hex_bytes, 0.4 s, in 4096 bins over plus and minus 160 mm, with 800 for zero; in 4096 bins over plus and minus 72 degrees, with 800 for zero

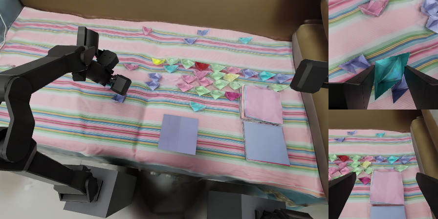R 368 312 239, 11 64 76, 99 2 -16, 86. L -193 531 365, 19 92 34, 88 0 -48, 40. Camera 600, 0 91 42, 100 0 0

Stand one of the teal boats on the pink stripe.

8008008008008008000003C15E77048B37FF64A8A0
